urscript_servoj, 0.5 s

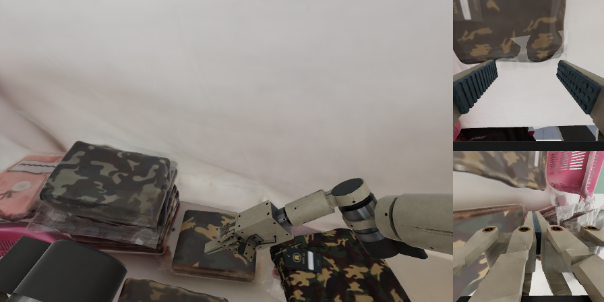R joints -110 -103 -77 69 65 45 152, 670 33 160, 5 76 -64, 5 64 77, 0. L joints -54 101 2 -92 90 -86 92, 430 114 142, 14 -4 -99, -27 -96 0, 68. Base. Camera 408 1 627, 80 0 -60, 0 -100 0
servoj([-1.9135, -1.8063, -1.3506, 1.2118, 1.1318, 0.7882, 2.6584]) # right
rq_move(255) # right
servoj([-0.9460, 1.7661, 0.0280, -1.6048, 1.5726, -1.5017, 1.6108]) # left
rq_move(24) # left
set_base([0.000, 0.000, 0.0000])

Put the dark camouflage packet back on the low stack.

rq_move(21) # left
set_base([-0.002, -0.003, 0.0492])
